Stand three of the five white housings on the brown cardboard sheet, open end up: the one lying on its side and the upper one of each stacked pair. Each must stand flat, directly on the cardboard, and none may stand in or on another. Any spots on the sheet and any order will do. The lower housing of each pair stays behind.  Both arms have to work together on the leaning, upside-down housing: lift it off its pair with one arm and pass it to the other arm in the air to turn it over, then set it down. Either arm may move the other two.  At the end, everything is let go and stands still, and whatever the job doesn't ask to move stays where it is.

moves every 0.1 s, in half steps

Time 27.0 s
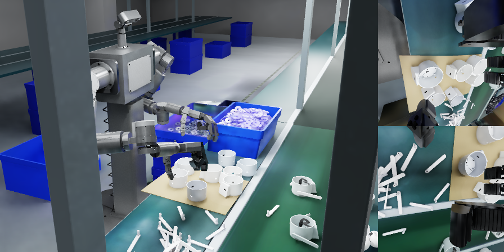C520 R497675603499600492410495456112e403636570 L508677707469576443595524481112e423663807

hold
hold
hold
hold
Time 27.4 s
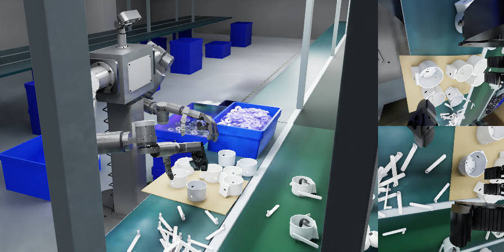C520 R497675603499600492410495456112e403636570 L508677707469576443595524480112e423663807

done
